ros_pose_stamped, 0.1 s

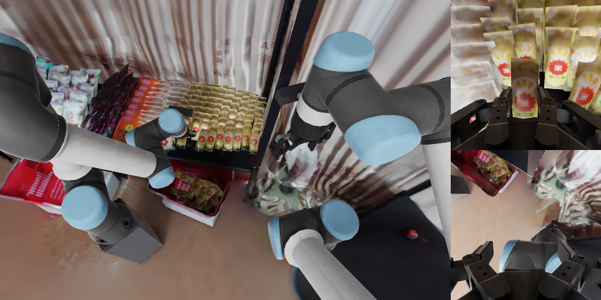R 108 -204 876, -3 -1 -100, 37 -93 0, 85. L 382 158 516, 42 5 -91, -9 -99 -10, 32. Camera -193 -31 1397, 50 0 -87, 4 -100 2
right_pose: {position: {x: 0.1083, y: -0.2036, z: 0.8760}, orientation: {x: 0.982, y: 0.187, z: -0.015, w: 0.003}}
right_gripper: {position: 0.0849}
left_pose: {position: {x: 0.3818, y: 0.1579, z: 0.5157}, orientation: {x: -0.975, y: 0.055, z: -0.213, w: 0.037}}
left_gripper: {position: 0.0321}

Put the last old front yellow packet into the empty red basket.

right_pose: {position: {x: 0.1083, y: -0.2036, z: 0.8761}, orientation: {x: 0.982, y: 0.187, z: -0.015, w: 0.003}}
left_pose: {position: {x: 0.3745, y: 0.1815, z: 0.5846}, orientation: {x: -0.985, y: 0.052, z: -0.162, w: 0.009}}
left_gripper: {position: 0.0319}
